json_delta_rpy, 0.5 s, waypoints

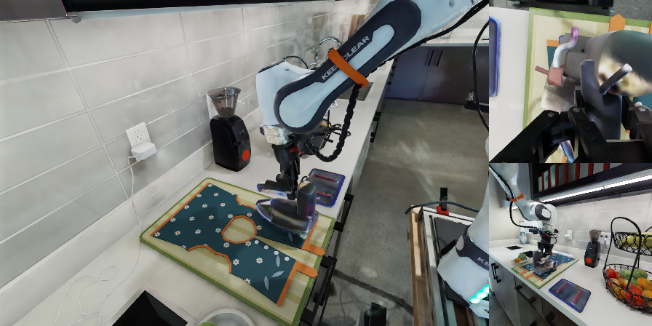R 453 22 153, -20 4 -98, -4 100 5, 36. Camera 301 537 603, 43 -72 -54, -88 -47 -7

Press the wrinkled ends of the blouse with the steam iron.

{"arm": {"position": {"x": 10.6, "y": 2.7, "z": -7.7}, "rotation": {"roll": 0.3, "pitch": -1.5, "yaw": -1.8}, "grip": 0.00}}
